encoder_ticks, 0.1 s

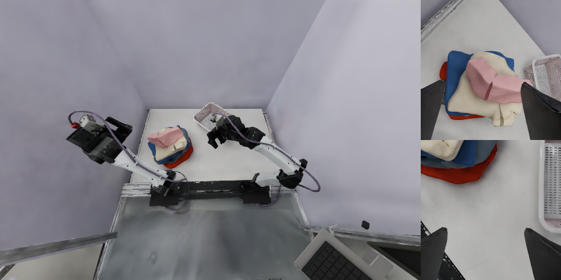R joints 53 76 87 -46 0 2, 220 -16 324, 50 65 -57, 78 -62 -2, 88. L joints 65 63 101 -75 42 -9, 187 430 420, 86 27 -44, 48 -71 52, 87. Camera -177 32 955, 51 -4 -86, -3 -100 3
2646,2916,3038,1522,2051,2066,88,2790,2763,3203,1196,2528,1942,87

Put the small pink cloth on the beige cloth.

2638,2898,3027,1533,2053,2050,88,2790,2763,3203,1196,2528,1942,88
